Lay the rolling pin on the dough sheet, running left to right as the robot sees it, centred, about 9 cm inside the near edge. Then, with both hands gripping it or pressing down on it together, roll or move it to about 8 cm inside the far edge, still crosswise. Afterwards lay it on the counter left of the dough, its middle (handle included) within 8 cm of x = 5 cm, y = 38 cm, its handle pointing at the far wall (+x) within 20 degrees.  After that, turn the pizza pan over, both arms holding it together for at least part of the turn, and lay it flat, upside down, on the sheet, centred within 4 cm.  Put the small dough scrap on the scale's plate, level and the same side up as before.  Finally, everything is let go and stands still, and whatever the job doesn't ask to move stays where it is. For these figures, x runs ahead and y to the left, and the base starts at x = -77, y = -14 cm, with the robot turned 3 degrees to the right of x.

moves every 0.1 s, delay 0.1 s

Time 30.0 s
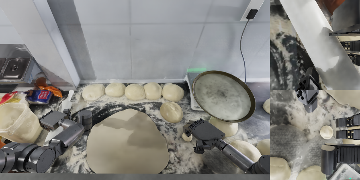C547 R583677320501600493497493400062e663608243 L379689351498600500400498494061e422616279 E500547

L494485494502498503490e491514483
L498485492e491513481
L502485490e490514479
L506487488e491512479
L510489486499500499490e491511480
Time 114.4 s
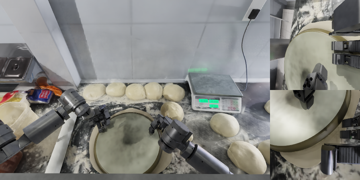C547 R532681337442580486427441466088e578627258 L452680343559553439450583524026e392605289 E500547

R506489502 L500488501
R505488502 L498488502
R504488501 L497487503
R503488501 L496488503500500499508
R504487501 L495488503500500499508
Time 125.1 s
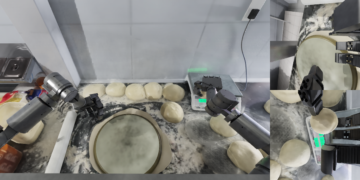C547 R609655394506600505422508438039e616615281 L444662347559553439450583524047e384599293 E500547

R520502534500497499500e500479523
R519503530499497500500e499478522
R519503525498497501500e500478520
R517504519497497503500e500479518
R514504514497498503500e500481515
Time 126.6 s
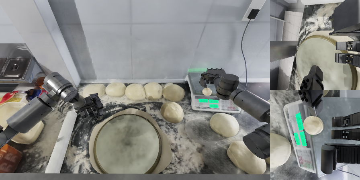C547 R624658412500600500426500433033e616598296 L444662347560553439450583524047e384599293 E500547

hold
R500499500499500500514
R500499500500500501514
R500498500500500501527
R501498499499500499523
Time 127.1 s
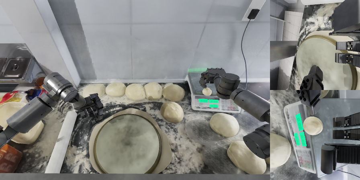C547 R623658412499600500426500433057e617598296 L444662347560553439450583524047e384599293 E500547

R503500495500500500521
R505501492500500501514
R507503490500501501515
R507503489500500500511
R505505492500500500509
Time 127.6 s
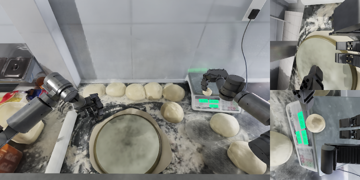C547 R626658409499600500427500432086e620601293 L444662347560553439450583524047e384599293 E500547

R504508495500500501507
R502510497
R500512499
R500513500
R499512500
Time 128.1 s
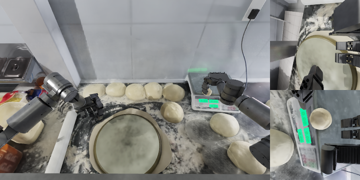C547 R627665407499600500426499432091e619603291 L444662347560553439450583524047e384599293 E500547

R499511500
R500511500
R500509500500500499476
R500507500500500499476
R500506500499500500484
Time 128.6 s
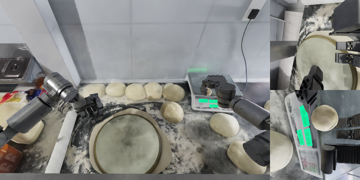C547 R627669407499600501426500432064e616602293 L444662347560553439450583524047e384599293 E500547

R501504500499500500480
R500503500500500500489
R500502500500500500492
R500501499500500500495
R500501499500500500495
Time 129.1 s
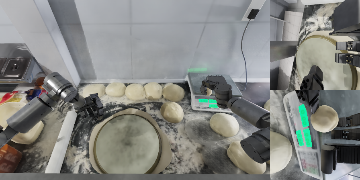C547 R627669408499600501426501432048e614601294 L444662347560553439450583524047e384599293 E500547

R501499499499500500495
R501497500499500500505
R500495500
R500491500
R500491500
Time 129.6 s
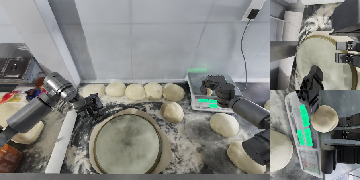C547 R627667407500600500427500432048e616602293 L444662347560553439450583524047e384599293 E500547

R500492500
R500495503
R499498507
R499499508
R499499509
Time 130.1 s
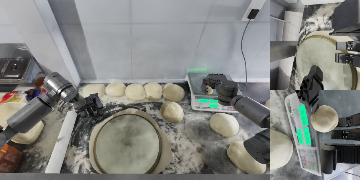C547 R627666409499600500426499432048e615600295 L444662347560553439450583524047e384600293 E500547

R500500510
R500499510
R500501510 L500502501
R500499510e503513504
R499501510e506518501
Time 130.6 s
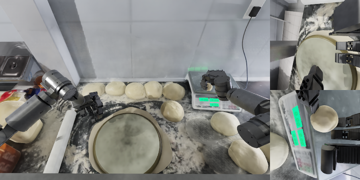C546 R626661414501600500427500432046e610592301 L444660346560553440450584523047e384600292 E500547

R498502509e503512504
R500504508 L500496500
R499505507 L500494499
R500507506 L500493499
R500508506 L500492500
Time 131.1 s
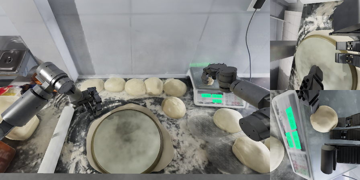C546 R626654419500600500426500433045e608589304 L443652350559553439451584524047e382597299 E500547

R500507504 L500492500
R499506503 L500492499
R500503502500500500514 L500491499
R500501501500500500510 L500492499
R500500500500501500507 L499492500
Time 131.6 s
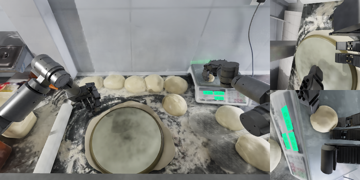C547 R629647417500600500426500432047e613582302 L447642344560553440450583524047e387591295 E500547

L500494500
R500500500500500500505 L500496499
L500498500
hold
R500499500500500500527
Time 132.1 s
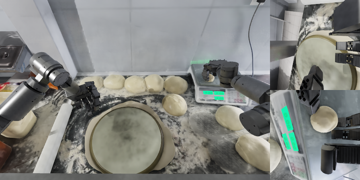C547 R629647417500600500426500432046e612582302 L447641344560553440450583524047e387590295 E500547

R500497500500500500527
R499493500500500500519
R500489500500500500512
R500487500500500500506
R500486500
